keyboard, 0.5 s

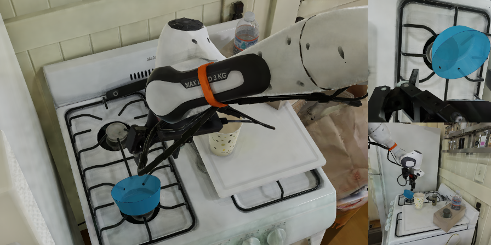R -62 948 633, -19 95 -25, -87 -28 -40, 87. Camera 1116, 0 79 62, 100 0 0

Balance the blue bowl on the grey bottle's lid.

> f4
